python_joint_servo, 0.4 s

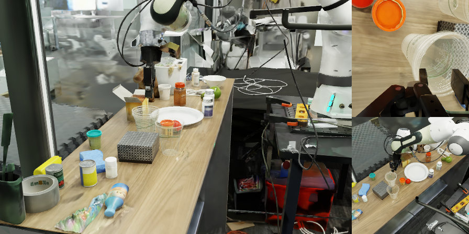R joints 16 36 -2 -99 32 133 -19, 641 226 165, -4 38 -92, -15 91 38, 28. Camera 275 1392 533, 21 -91 -35, -97 -23 0
arm.servo_j([0.272, 0.622, -0.043, -1.736, 0.551, 2.320, -0.331])
arm.gripper.move(0.028)

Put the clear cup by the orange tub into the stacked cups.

arm.servo_j([0.307, 0.477, -0.006, -1.973, 0.595, 2.405, -0.329])
